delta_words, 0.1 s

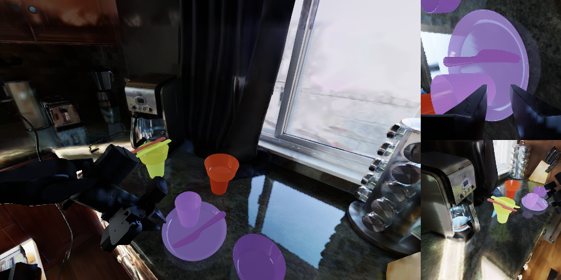R -122 392 284, 64 76 14, -68 64 -36, 20. Camera 478, 1 47 88, 100 -2 0

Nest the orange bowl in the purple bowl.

R right 5 up 5 away 4 tipnear 1 ccw 2 close 1
